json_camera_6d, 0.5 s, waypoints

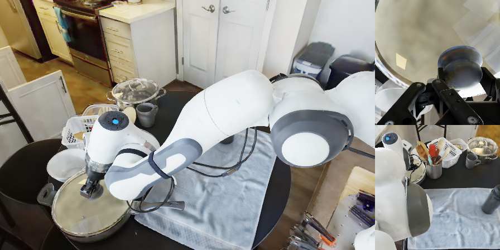R -312 206 817, -39 64 66, -24 62 -74, 52. Camera 834, -1 -77 -64
{"arm": {"position": [-0.312, 0.206, 0.817], "rotation": [0.886, 0.455, 0.089, -0.244, 0.621, -0.745], "gripper": 0.052}}

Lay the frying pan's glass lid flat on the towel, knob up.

{"arm": {"position": [-0.303, 0.190, 0.800], "rotation": [0.878, 0.471, 0.089, -0.256, 0.617, -0.744], "gripper": 0.012}}
